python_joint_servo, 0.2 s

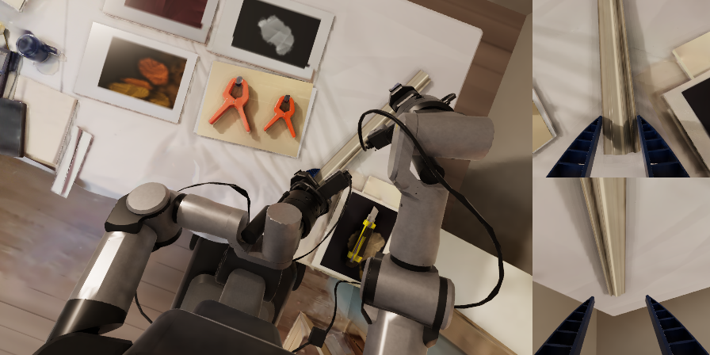R joints -73 -18 10 -45 167 -77 -46, 647 -199 98, 46 -11 -88, 43 89 12, 64. L joints -52 20 -60 -105 -163 -81 -142, 401 -87 24, 54 -30 -79, -48 -88 0, 44. Camera 360 63 762, -1 -1 -100, 35 -94 0
right.servo_j([-1.273, -0.321, 0.180, -0.778, 2.907, -1.351, -0.804])
right.gripper.move(0.064)
left.servo_j([-0.905, 0.341, -1.045, -1.827, -2.840, -1.413, -2.471])
left.gripper.move(0.044)

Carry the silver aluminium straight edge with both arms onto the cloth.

right.servo_j([-1.252, -0.302, 0.228, -0.814, 2.881, -1.453, -0.795])
left.gripper.move(0.003)
